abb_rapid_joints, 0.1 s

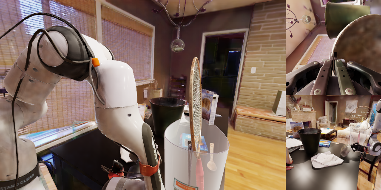R joints -51 42 -9 -134 93 72 -81, 430 -196 147, 83 51 22, 16 16 -97, 4. Camera -6 -596 531, 71 68 -20, 70 -72 2
MoveAbsJ [-51.3,42.0,-9.0,-134.1,92.6,71.9,-80.8], vmax, fine, tool0;
g_MoveTo 4.2;

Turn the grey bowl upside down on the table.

MoveAbsJ [-52.4,45.2,-8.3,-131.5,94.3,69.9,-81.7], vmax, fine, tool0;
g_MoveTo 0.2;
